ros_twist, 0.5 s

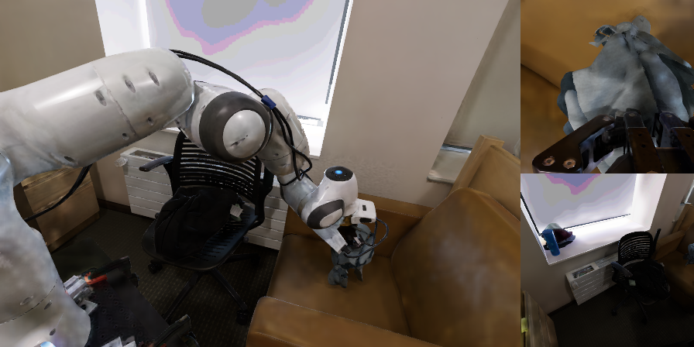R 745 -286 -94, 37 -16 -91, 37 93 -1, 13. Camera 20 -416 523, 71 52 -48, 62 -78 8

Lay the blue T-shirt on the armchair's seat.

twist: {linear: {x: -0.007, y: 0.002, z: -0.105}, angular: {x: 0.00, y: 0.00, z: 0.00}}
gripper: {position: 0.001}
